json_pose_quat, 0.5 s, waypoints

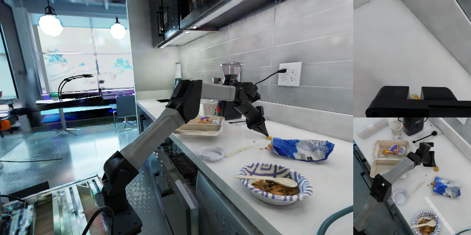R 639 -90 16, 71 -28 -65, 17 -83 54, 0. Camera -103 -444 283, 58 78 -23, 80 -60 -4
{"arm": {"position": [0.639, -0.090, 0.016], "rotation": [0.228, 0.890, 0.185, 0.350], "gripper": 0.000}}

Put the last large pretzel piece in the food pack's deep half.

{"arm": {"position": [0.631, -0.087, 0.044], "rotation": [0.176, 0.893, 0.094, 0.404], "gripper": 0.041}}
